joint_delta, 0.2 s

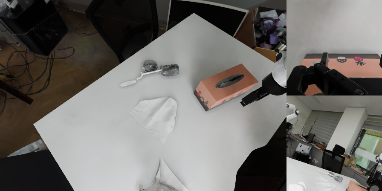R joints -19 13 5 -147 0 160 0, 437 -103 153, 0 0 -100, 23 97 0, 88. Camera 497 403 722, 35 -27 -89, -61 -79 0

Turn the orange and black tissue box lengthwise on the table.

R502511499507496503504501
